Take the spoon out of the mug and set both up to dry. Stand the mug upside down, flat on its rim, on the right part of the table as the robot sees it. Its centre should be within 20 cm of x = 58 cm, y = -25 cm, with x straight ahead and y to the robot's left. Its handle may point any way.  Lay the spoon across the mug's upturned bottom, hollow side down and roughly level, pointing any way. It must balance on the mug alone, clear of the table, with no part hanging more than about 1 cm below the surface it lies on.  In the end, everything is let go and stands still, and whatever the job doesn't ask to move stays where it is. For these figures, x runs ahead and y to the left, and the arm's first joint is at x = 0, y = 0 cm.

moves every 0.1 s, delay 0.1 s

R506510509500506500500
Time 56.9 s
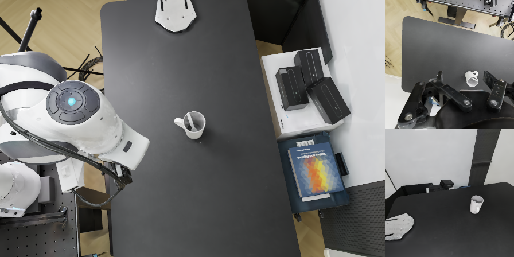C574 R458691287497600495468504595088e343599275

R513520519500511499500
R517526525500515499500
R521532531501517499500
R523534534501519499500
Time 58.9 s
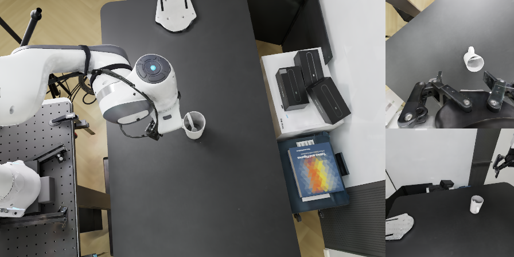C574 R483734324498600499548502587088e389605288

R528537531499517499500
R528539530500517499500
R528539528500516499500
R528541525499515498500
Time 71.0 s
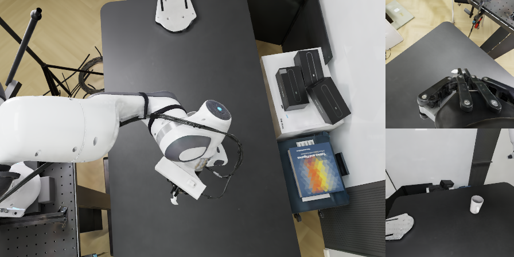C574 R486744266468579448416501554009e413620282

R497528460492475505491
R497522471495481503491
R497523473495481503491
R498524473494481502491
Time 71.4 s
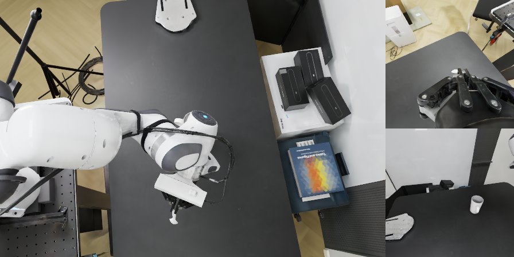C574 R486752255476573436407500536009e415622282

R499522476494482502491
R497527475493482502491
R497530474493482501491
R498528476493484500491
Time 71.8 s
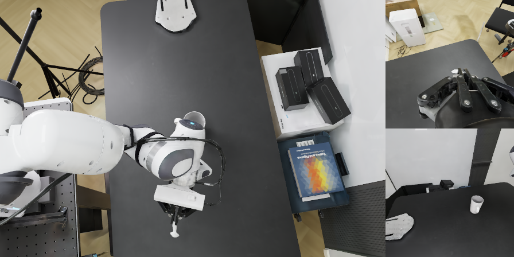C574 R486759246486566426402499518009e417624282

R497531475493484500491
R497531476493484499491
R498529478494485499491
R497522487497489498491
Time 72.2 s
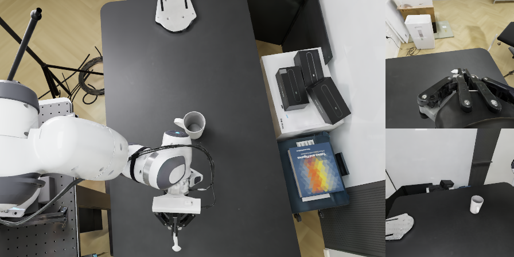C574 R485768236498559419400498501009e421629282

R497518491498491498491
R499515493498492498491
R499513494498492498491
R498514495499493498491
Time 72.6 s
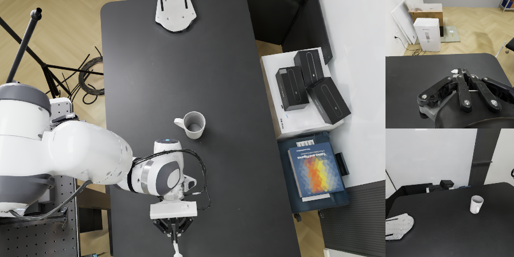C574 R485773232505555417400498493009e424632283

R497513496500494498491
R496512497500495498491
R496510498500495498491
R496510499501496498491
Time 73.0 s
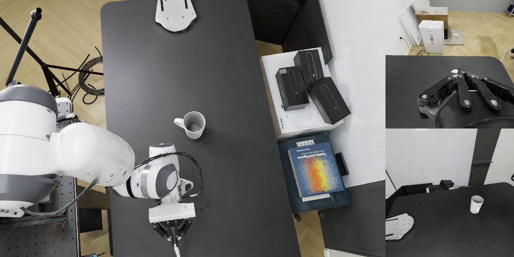C574 R485776229510552415401498487009e425635283

R496510499501496498491
R496508500501497498491
R496506502502498498491
R496505504502499499491
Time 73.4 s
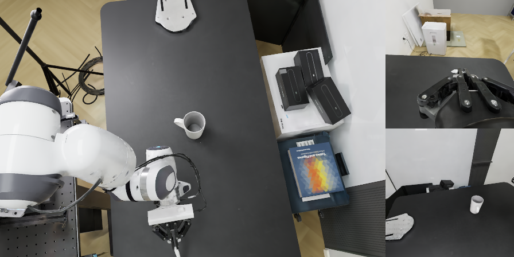C574 R485777227513551415401498484009e426636283

R496503506503499499491
R496503506503499499491
R496503505503499499491
R496502504
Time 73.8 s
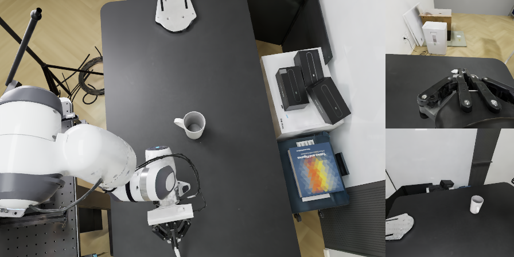C574 R485778228513552416401499484009e426636283

R496500502
R498498502
R499497501
R500496501
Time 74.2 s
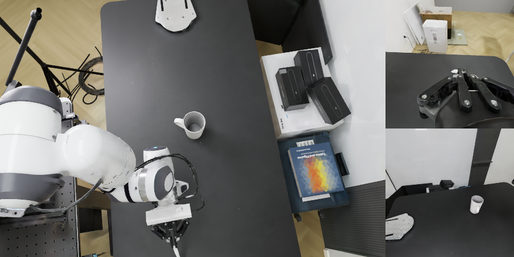C574 R484779229514553416401499484009e426636283

R500496500
R500497500
hold
hold
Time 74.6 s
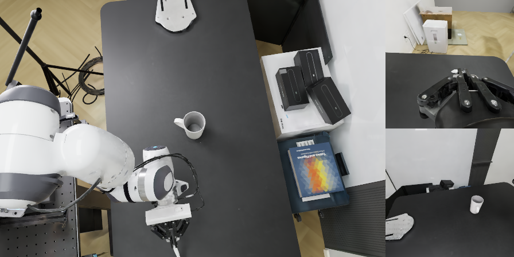C574 R484778229514553416401500484009e426635283

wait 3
R500509501
R500517502
R499522510
R498526517
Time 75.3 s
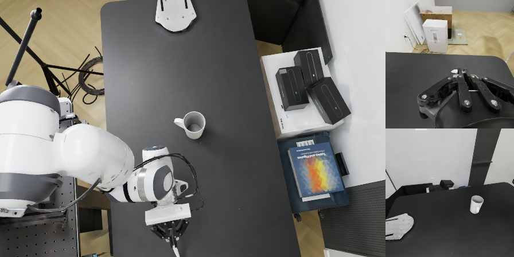C574 R484779229514553417401499483009e426636284

R498527525
R500527530
R500528533
R498532535
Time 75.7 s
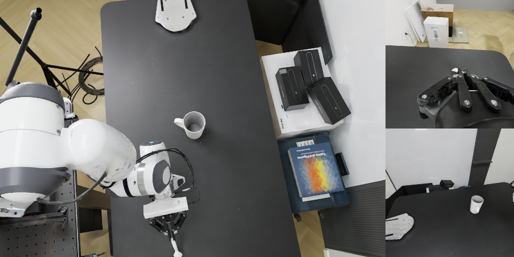C574 R482785237516554417402500481009e428640288

R496538535499503500491
R495542534499503500491
R495544529499504500491
R496543524499504500491
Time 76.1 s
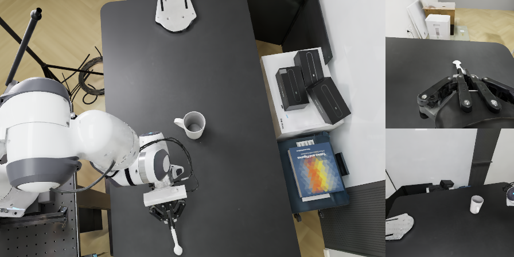C574 R481792246517554417402500480009e430645292

R497537517499504500491
R498533513499504500491
R498530510499504500491
R498527508499504500491
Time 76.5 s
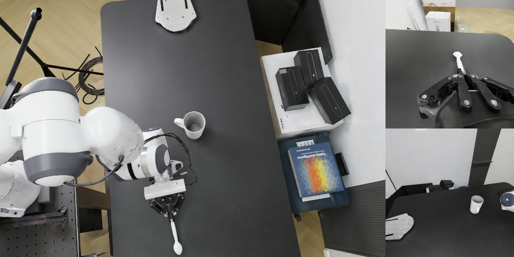C574 R481798250517554417402500480009e432650294

R498523506499504500491
R498521505498504500491
R497521505498504500491
R497521505498504500491
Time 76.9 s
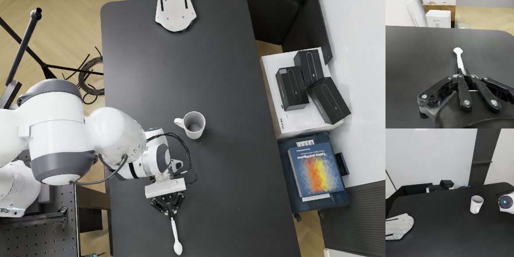C574 R481801251517554417402501480009e433653295

R497521505499504501491
R497521505499504501491
R497518504499505501491
R497516504499505500491
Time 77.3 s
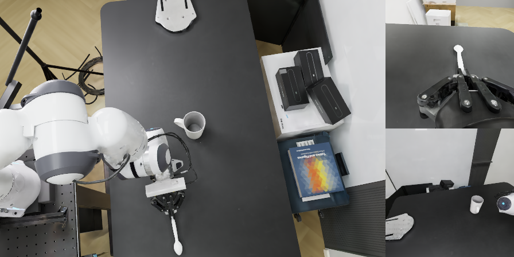C574 R481804252517554417402501480009e433655295

R497514503499504500491
R496512503499504501491
R496512503499504501491
R496511503499504501491
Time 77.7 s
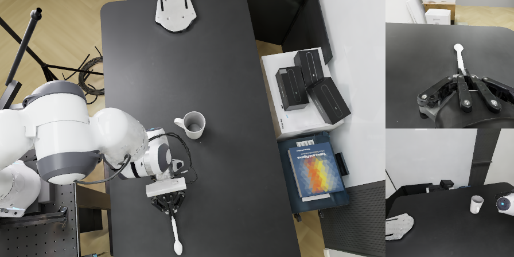C574 R481805252517554417402501481009e434657295

R496510502499503501491
R497508501
R498505500
R500502499
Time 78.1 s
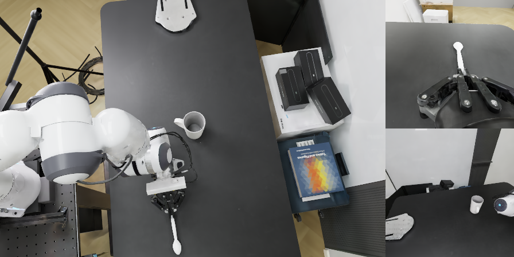C574 R480808253515553416401500483009e434659296

hold
R500498499
R500498499
R500498499
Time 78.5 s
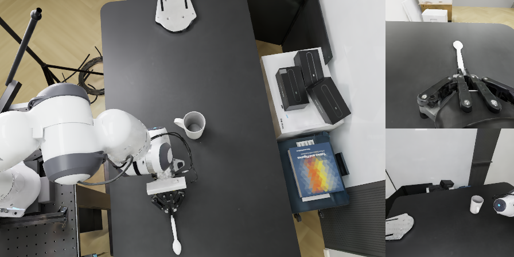C574 R480808253514553416401500484009e434660295

R500497499
R500497500
R501497501
R501497501
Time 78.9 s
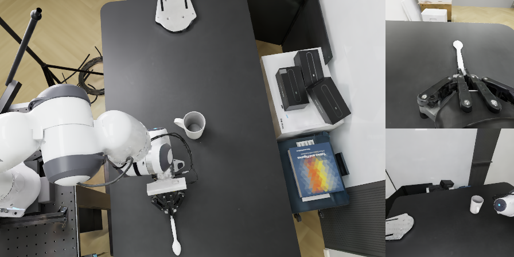C574 R480808252514553416401500484009e434660295

R501497501
R501497501
R501497501
R500497500
R500498500
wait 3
R498499500499500500526
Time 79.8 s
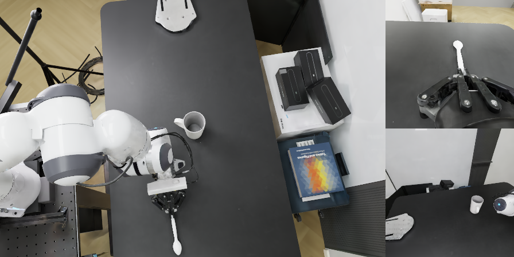C574 R481808252514553416401500484010e434660295

R499499500500500500526
R500499500500500500525
R500499500500500499515
R500499500500500499505
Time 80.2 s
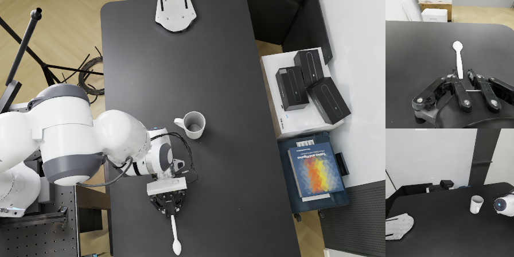C574 R480808252514553416401500484036e434659295

hold
hold
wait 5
R499480509500499500500
R497460518500497500500
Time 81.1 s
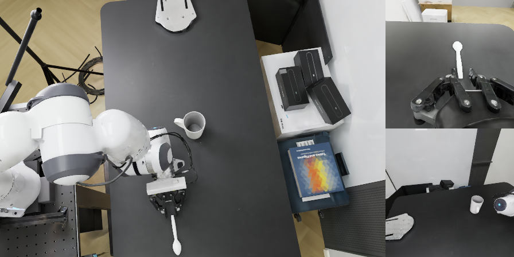C574 R480806253514553416401500483035e433656296

R496455531500494500522
R493457541500491500522
R490464546499488501518
R490476533499491502509
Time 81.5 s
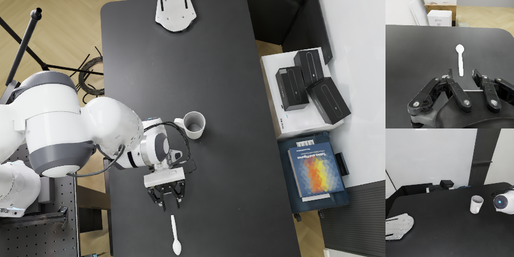C574 R480796263521554419403502477057e430649299

R491482532498489501500
R494485533498488501500
R496485538498486500500
R498487530498489500500
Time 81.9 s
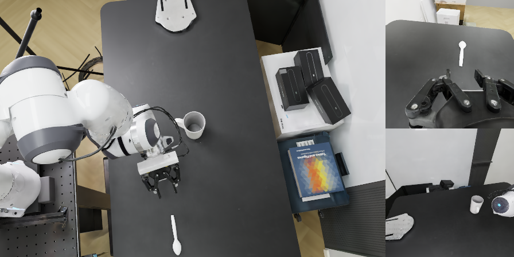C574 R477793276530555422406500465057e425643305

R498486533498488499500
R498486536498487499500
R498485542498485499500
R499487532498489499500
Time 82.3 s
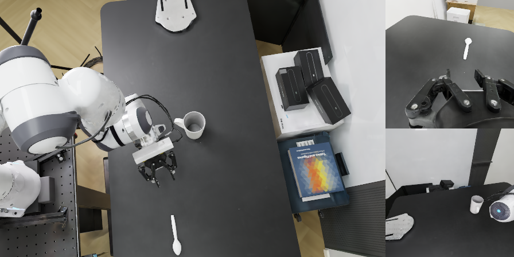C574 R476790287538556426412500453057e422641309

R499486534498488498500
R500485536498487498500
R499485542498485498500
R500487533498489498500
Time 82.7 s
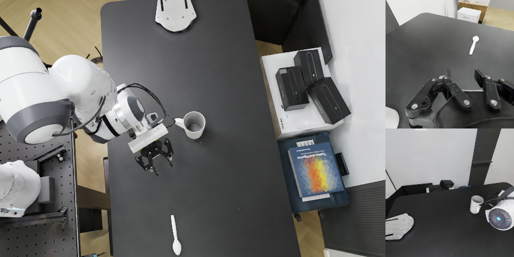C574 R475788298547555431418500443057e418638313

R499486535498488499500
R500486538499487499500
R500485543499485499500
R501486533498488499500
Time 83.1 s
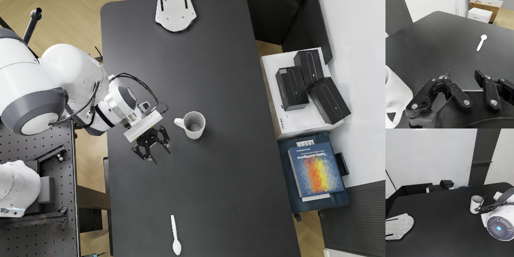C574 R474786308554556437424501435057e415636316

R500486535498487499500
R500485538497486499500
R500485544497484499500
R501486534497487499500
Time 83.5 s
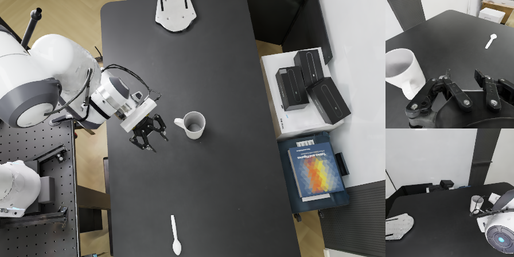C574 R472783319561556444432501427057e412634318

R502486536497487499500
R502486539497485500500
R502486545497483500500
R503488535498487500500
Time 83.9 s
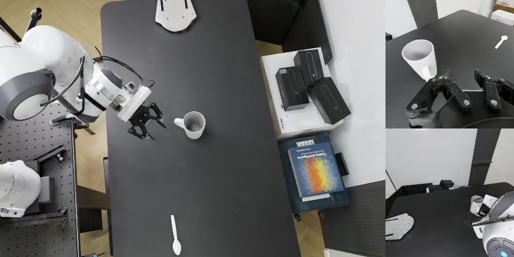C574 R471781332569556454443501418057e409633321

R504490536498485500500
R506493534498484500500
R507495534498484500500
R505497530499486501500
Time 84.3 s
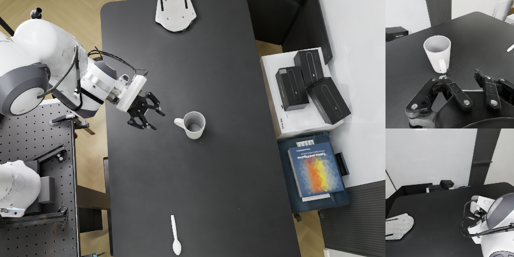C574 R472779341575555463455501411057e407632322

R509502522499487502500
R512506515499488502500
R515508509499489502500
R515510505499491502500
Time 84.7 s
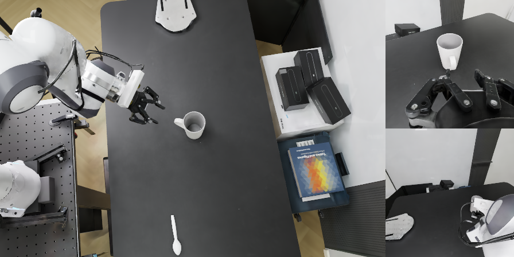C574 R474779345578555471465501406057e407632322

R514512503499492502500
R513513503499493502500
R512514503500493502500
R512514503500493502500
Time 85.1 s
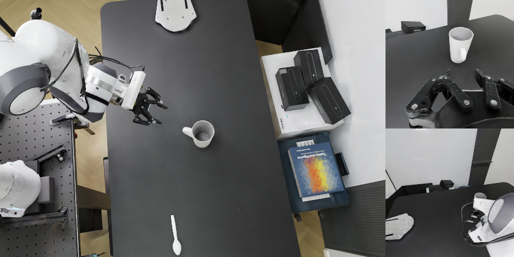C574 R476781345580556476471500404057e408633322

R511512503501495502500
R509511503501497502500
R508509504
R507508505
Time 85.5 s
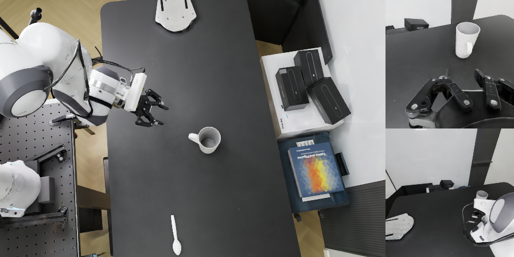C574 R476782344580556478474499403057e409633321

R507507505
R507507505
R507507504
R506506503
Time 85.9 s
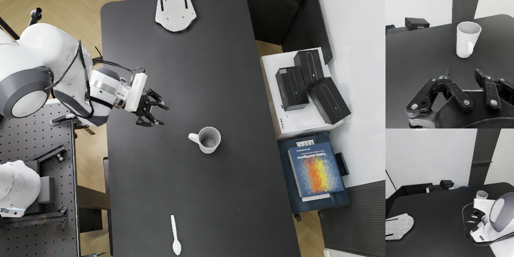C574 R477782345580557479475500403057e409634321

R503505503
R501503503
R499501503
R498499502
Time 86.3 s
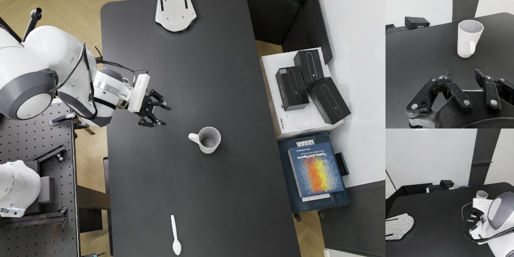C574 R478784345579558479475500403057e410635321

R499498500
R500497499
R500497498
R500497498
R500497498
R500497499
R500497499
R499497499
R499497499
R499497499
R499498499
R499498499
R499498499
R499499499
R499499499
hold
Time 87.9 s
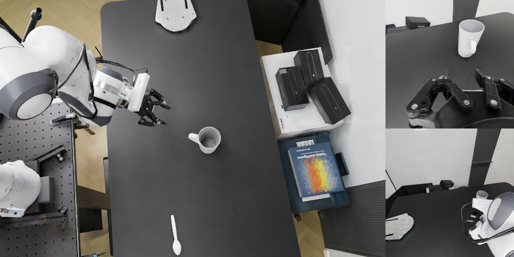C574 R478784345579558479475500403057e411635320

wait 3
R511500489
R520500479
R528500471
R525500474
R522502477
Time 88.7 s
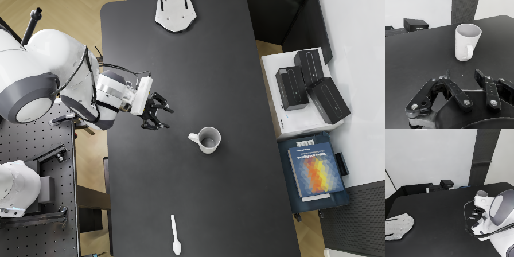C574 R485783338580556478474499403057e412635318

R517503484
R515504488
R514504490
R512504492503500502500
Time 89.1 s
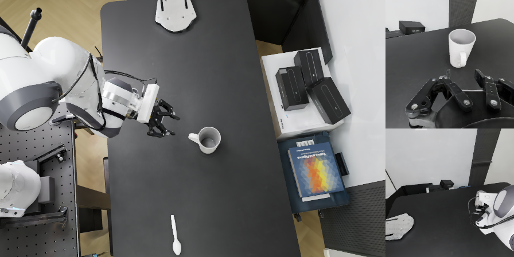C574 R488782333580555477474498403057e414634316

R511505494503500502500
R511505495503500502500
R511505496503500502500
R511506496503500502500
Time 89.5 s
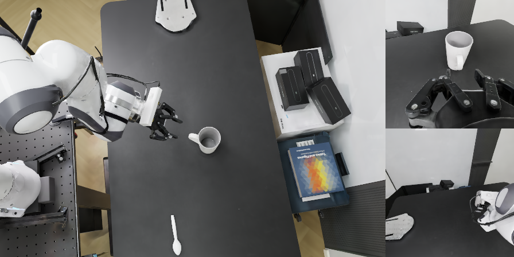C574 R490782330580555477474498403057e415634314

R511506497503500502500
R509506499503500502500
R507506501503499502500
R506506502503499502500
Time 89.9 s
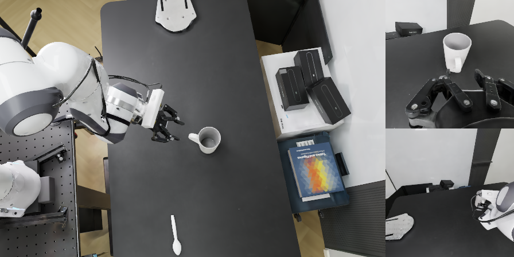C574 R492782329580555477474498404057e415634314

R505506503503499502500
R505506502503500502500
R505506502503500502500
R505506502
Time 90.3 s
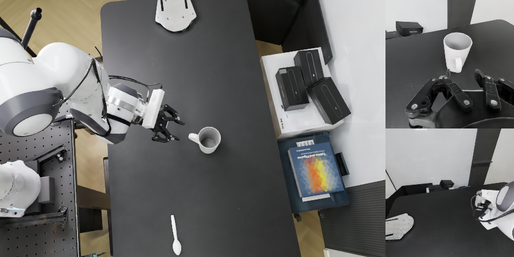C574 R492782329579557478474498403057e415634314

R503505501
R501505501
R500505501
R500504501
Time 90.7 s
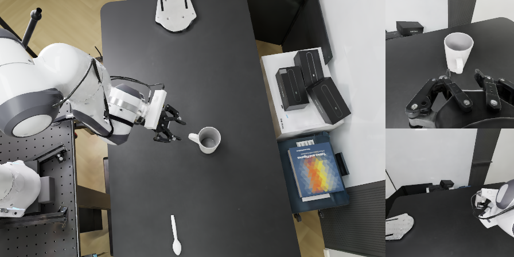C574 R493783329579558479474500403057e415635313

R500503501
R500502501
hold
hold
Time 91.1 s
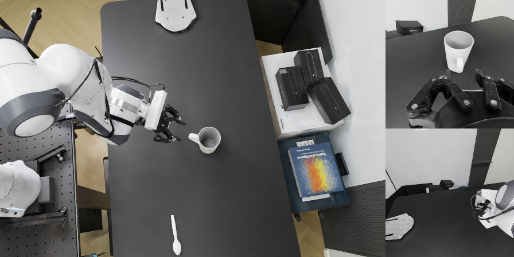C574 R493784330579558479474500403057e416636314

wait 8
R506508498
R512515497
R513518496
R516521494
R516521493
